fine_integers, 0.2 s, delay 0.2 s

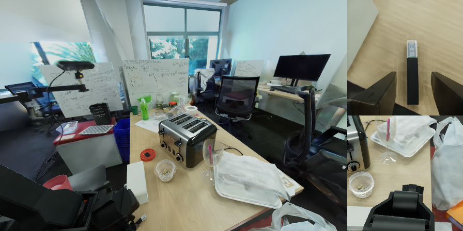R 262 -34 28, 49 10 -87, 20 -98 0, 29. Camera 297 -275 523, 45 78 -44, 86 -51 -4
26250,-3442,2789,-29727,-2997,-7885,2889

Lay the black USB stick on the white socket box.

26332,-3396,2001,-29713,-3089,-7848,2942
